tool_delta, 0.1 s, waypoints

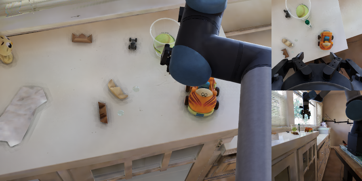R 134 822 473, 1 100 1, 99 0 -14, 85. Camera 1004, 0 89 46, 100 0 0

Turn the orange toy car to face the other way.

R537547548500499500500
